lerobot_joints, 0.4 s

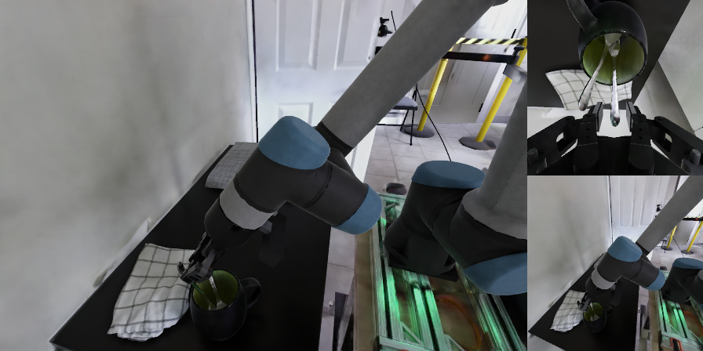R joints -160 -85 139 -180 -92 -171, 419 289 167, 56 17 -81, -20 98 7, 31. Camera 205 523 533, 28 -79 -54, -95 -32 -3
{"j1.pos": -159.7, "j2.pos": -85.4, "j3.pos": 138.9, "j4.pos": -179.6, "j5.pos": -91.9, "j6.pos": -170.9, "grip.pos": 36}

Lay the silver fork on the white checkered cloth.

{"j1.pos": -159.8, "j2.pos": -84.1, "j3.pos": 138.5, "j4.pos": -180.8, "j5.pos": -91.8, "j6.pos": -170.9, "grip.pos": 37}
